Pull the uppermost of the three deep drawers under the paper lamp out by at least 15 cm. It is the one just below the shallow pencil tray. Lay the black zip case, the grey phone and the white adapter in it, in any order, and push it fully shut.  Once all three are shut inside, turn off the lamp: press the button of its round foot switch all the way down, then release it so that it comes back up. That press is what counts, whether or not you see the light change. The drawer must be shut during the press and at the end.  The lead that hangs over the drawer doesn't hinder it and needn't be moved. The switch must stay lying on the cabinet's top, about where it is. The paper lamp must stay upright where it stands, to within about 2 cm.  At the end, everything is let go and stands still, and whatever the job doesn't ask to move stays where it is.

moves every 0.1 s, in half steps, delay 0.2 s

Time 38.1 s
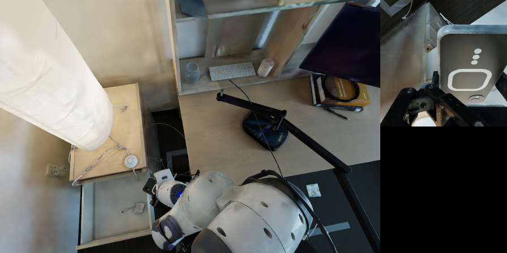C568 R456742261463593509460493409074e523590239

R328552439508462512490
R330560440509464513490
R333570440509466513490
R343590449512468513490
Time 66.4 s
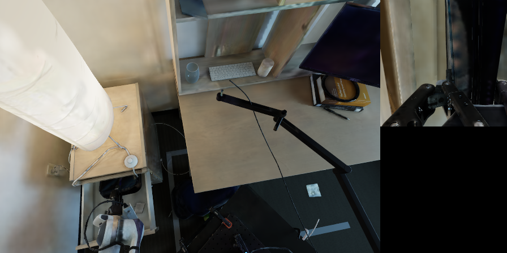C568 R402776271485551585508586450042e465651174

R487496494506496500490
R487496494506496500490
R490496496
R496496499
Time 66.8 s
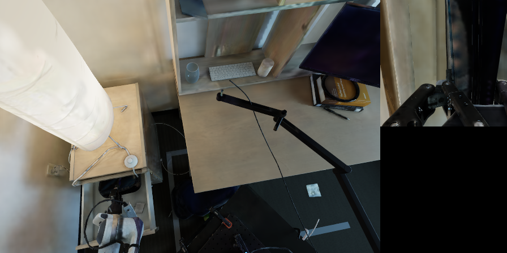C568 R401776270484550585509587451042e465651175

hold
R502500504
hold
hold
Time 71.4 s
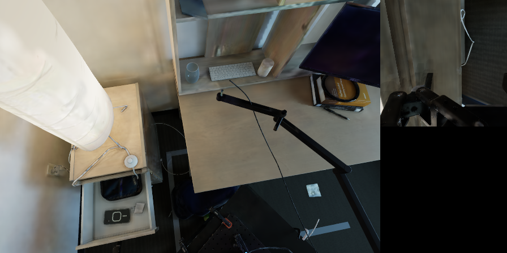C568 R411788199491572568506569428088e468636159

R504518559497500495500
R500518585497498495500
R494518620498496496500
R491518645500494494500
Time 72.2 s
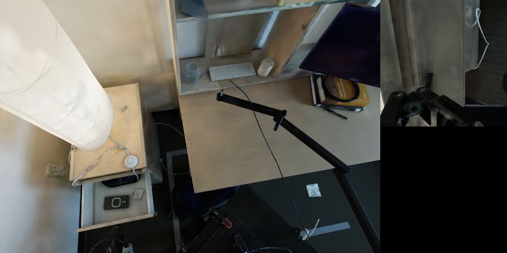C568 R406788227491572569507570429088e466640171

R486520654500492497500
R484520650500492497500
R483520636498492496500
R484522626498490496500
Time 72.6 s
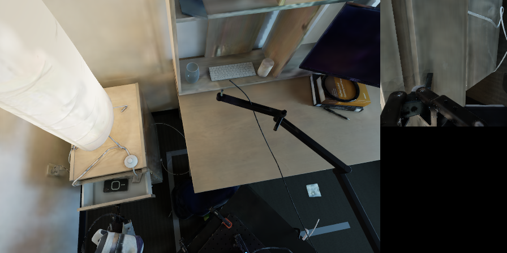C568 R404788248490570570508571430088e465644181

R486522599498492496500
R490522576497492497500
R490522555497492497500
R490522542497492497500
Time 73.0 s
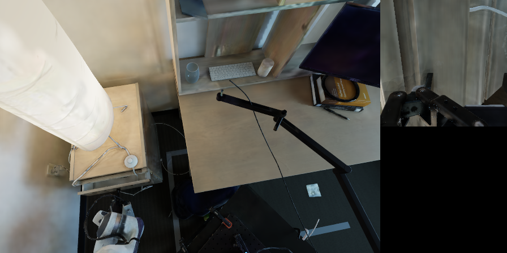C568 R402788266490570571509572431088e465648191

R490520536497492497500e510526540
R490520536496492499500e510524543
R492520533494494498500
R495518530494496498500
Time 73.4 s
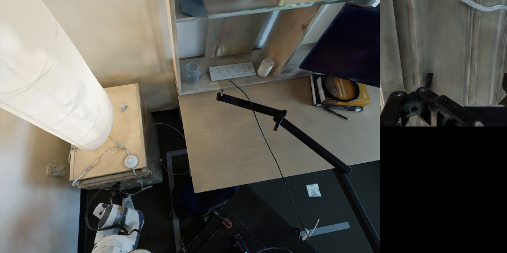C568 R400789273489569571510572432088e466651196

R498518517495496496500
R500516516
R501514517
R501512517
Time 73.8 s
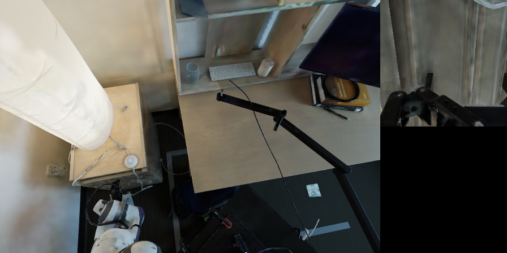C568 R399789274488571570510571430088e467652200

R503512515
R503512515
R503512515
R503512515
R503512515
R503512515
R503512515
R503512515
R503512515
R505506504500496497460
R508502491500496497460
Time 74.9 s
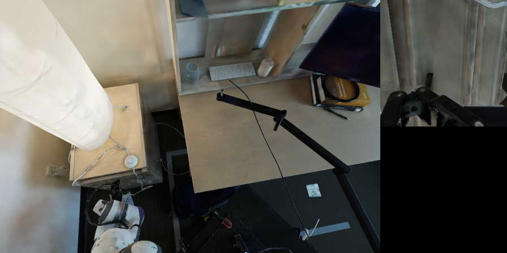C568 R399789274488570570510571430087e467652200

R514482475498496499460
R521462457498496499460
R532422457496498499460
R542388460494498500460
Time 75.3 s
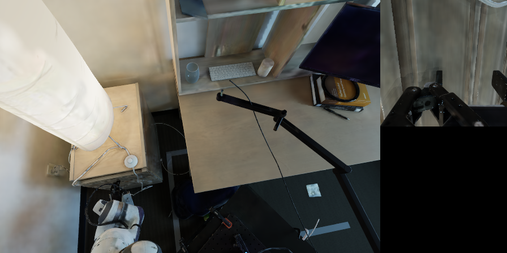C568 R399788274487570571511572431057e467649198

R558354473492498501460
R570334484487500500461
R582334491486502498471e528318477
R587342491483504498480
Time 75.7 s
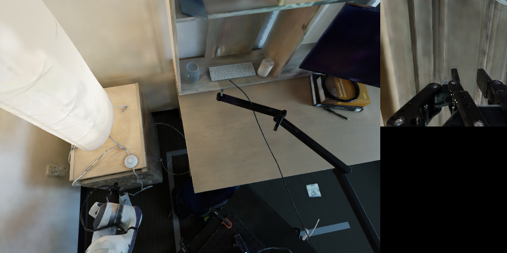C568 R400768275483568571511573433016e467633194

R590354496481504497489
R589362501480504496500
R589372516478504494500
R587380531477502493500
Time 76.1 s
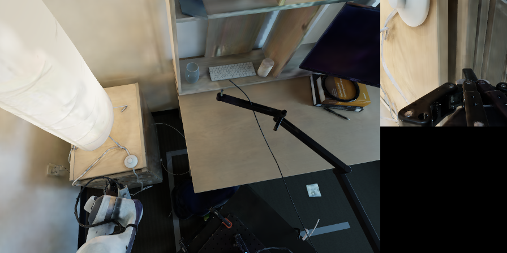C568 R408745281484570570510571430000e472613195

R585404552474504493500
R581424568472504492500
R569456570472504492500
R556482564474502493500
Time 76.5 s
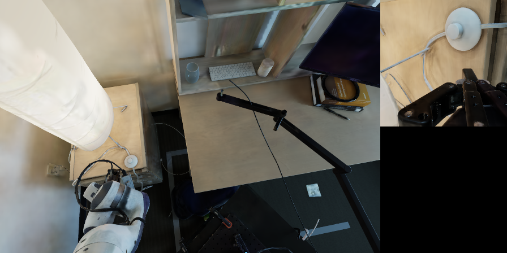C568 R417730292489574566510567427000e479601202

R534518543477500496500
R516542527481498497500
R498550506487498500500
R485552495490496502500
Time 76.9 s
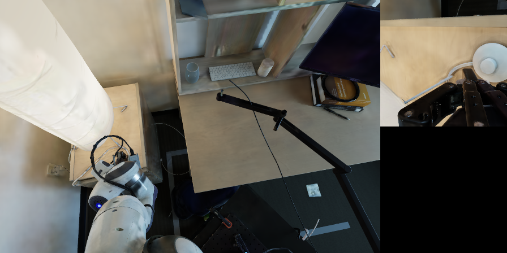C568 R426729306494580560510560421000e486598214

R482542487493496502500
R481532486492496503500
R483522486493498505500
R485516487493498505500
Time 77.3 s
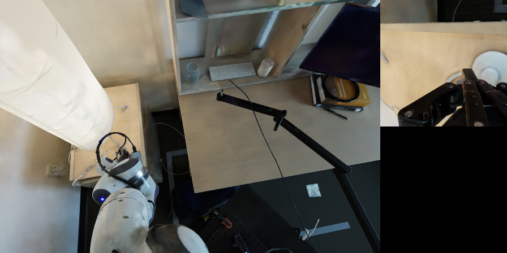C568 R426733306495580559511559420000e486600216

R488514487493498505500
R489514485493498505500
R492514488495498503500
R497510492
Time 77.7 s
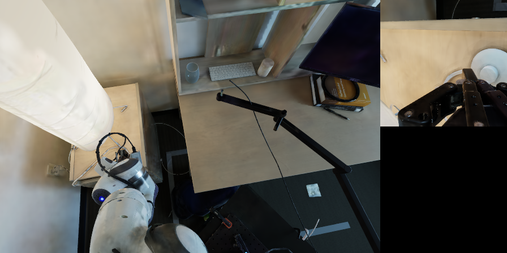C568 R425733305493581558510559420000e485601216

R498506496
hold
hold
R500496503
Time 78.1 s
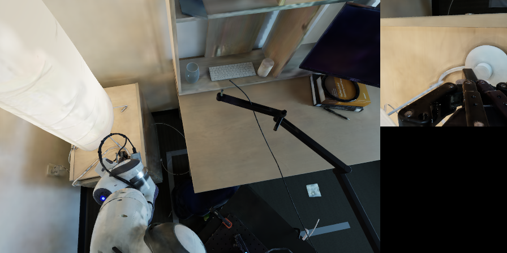C568 R424735304492582556510557419000e485602217

R500496503
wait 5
R501504498
R503510500
R504516501
R506522502
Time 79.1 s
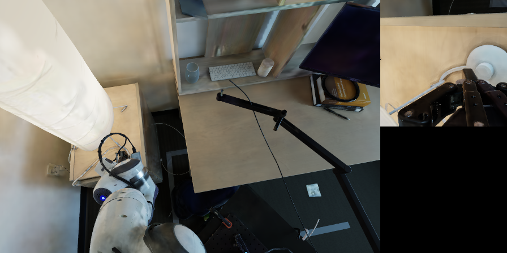C568 R424735305492582557511557419000e485602217

R503522503
R502520501
R499516502
R497514500
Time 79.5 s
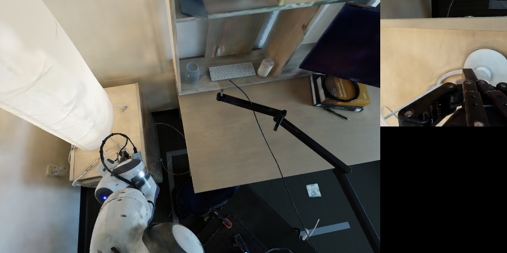C568 R425737305493582556512557419000e484603217

R497514500
R497514500
R499516502
R500516500
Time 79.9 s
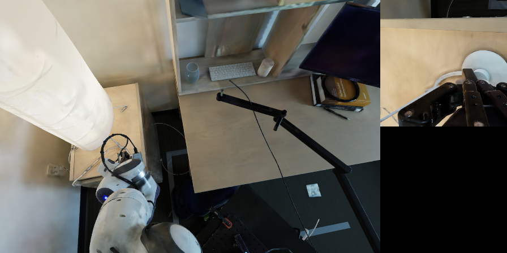C568 R425739305493582556512557419000e483605217

R501516498
R500516497
R501516496
R501516496
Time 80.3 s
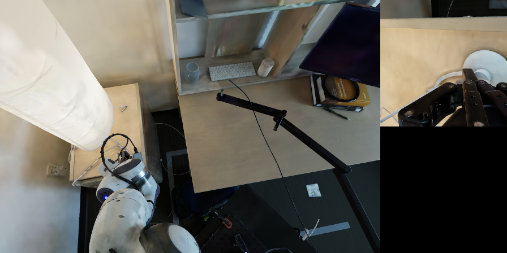C568 R425739305492582557512557419000e483605216

R501516496
R501516496
R502514494
R502512494
R502510494
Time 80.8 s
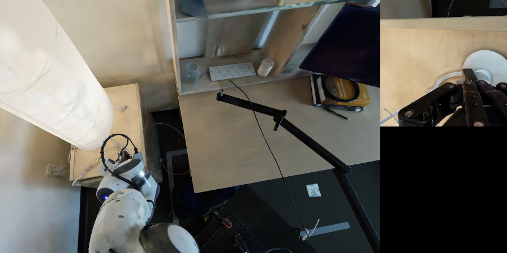C568 R425740305492582557511558419000e482606216

R502508494
R502508494
R502508494
R502508494
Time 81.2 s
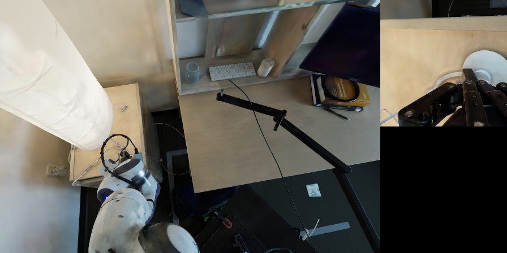C568 R425740305492582557510558419000e482606216

R502508494
R502508494
R502508494
R502508494
R502508494
R501496496498500499540
R503482497498500499540
R503468497498498499540
R502460491497498497540
R505452485497498497540
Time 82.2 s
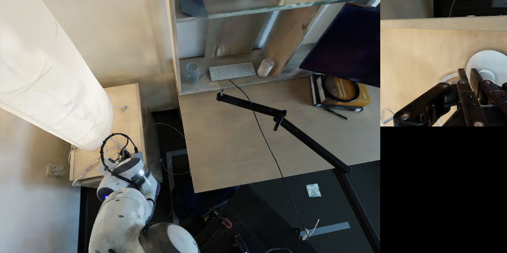C568 R424738307492581558510559420020e483605216

R507444482495500496540
R515430473495500496540
R520420465495502496540
R529404433497502497533
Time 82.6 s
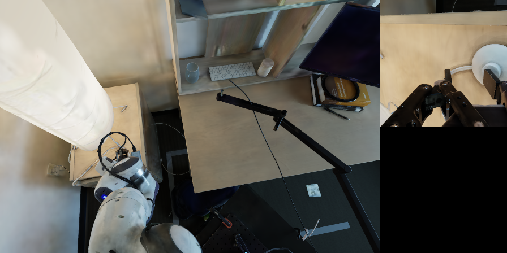C568 R423735306490581558511559420055e484602216

R537392402497504497524
R541392388498502496515
R544396385500504494507
R544412409501504496500
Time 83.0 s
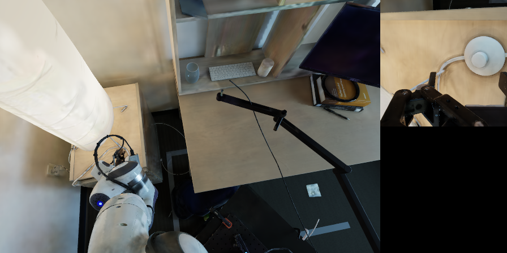C568 R423726296490582556511557419088e489594212

R543428434
R540444466
R536456486
R530462496
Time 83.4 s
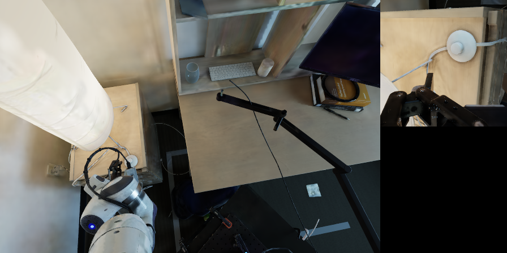C568 R425719284490582556511557418088e494585205

R523466501
R520466501
R517466502
R514466499
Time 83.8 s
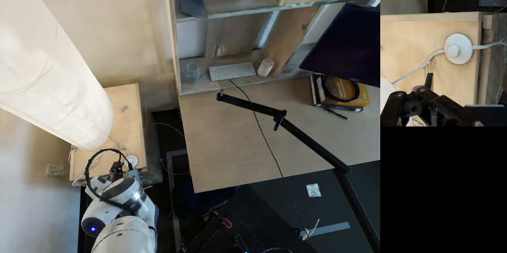C568 R427718284492582556511557418088e496583204

R510472498
R505482497
R501492498
hold
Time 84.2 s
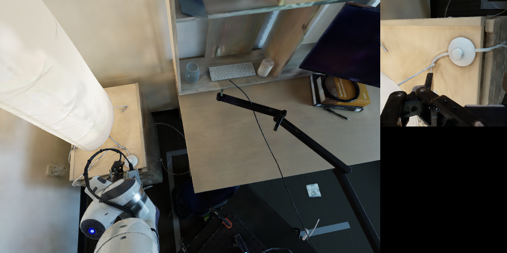C568 R429714284492582557510558419088e498581204

R497506503
R497506503
R497506503
R497506503
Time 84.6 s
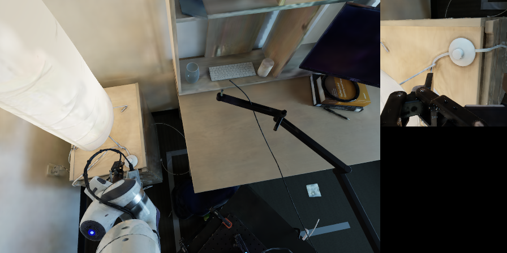C568 R429714283492582557510557419088e499580203

R497506503
R497506503
R497506503
R495504503
R495502503
R495502503
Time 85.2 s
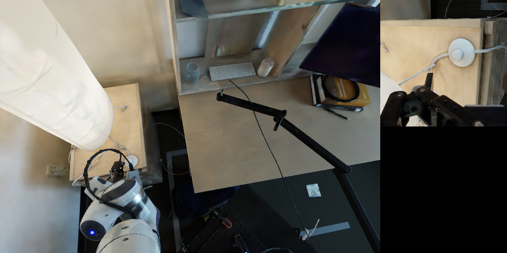C568 R429714283492582557511557419088e499580203

R493500505
R495500503
R496500502
hold
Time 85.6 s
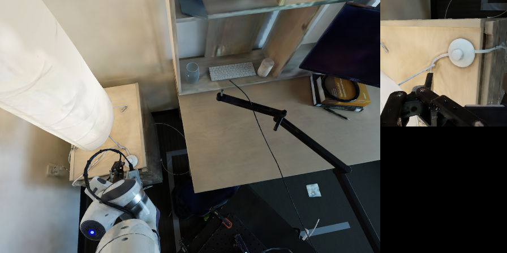C568 R429714284492582557511558419088e499581204

hold
hold
hold
hold
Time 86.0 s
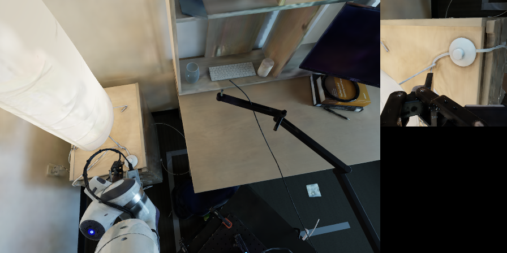C568 R429714284492582557511558419088e498581204

hold
hold
hold
hold
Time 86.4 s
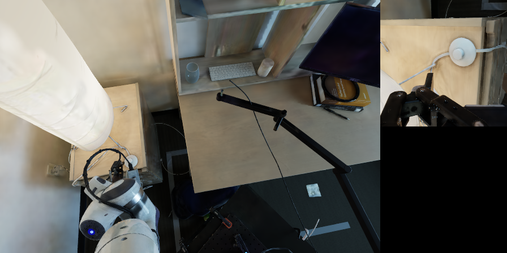C568 R429714284492582557511558419088e498581204

hold
hold
hold
hold
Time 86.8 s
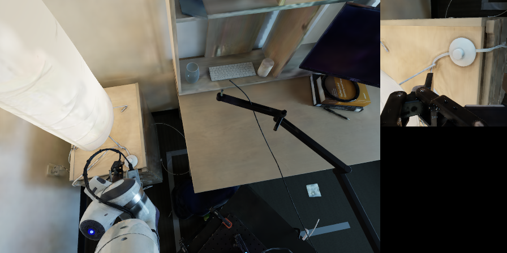C568 R429714284492582557511558419088e498581204

hold
hold
hold
hold
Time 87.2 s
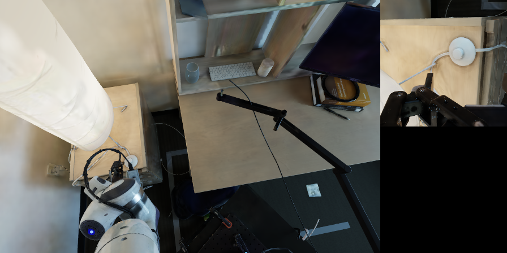C568 R429714284492582557511558419088e498581204

done
